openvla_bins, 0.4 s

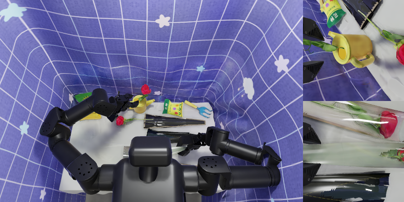R 182 316 1208, -43 50 75, -11 -86 50, 41. L -111 -9 1190, 38 -15 91, -71 -68 18, 44. Camera 1235, 1 -50 -87

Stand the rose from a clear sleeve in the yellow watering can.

116 92 117 132 137 105 0 115 149 120 105 125 99 104
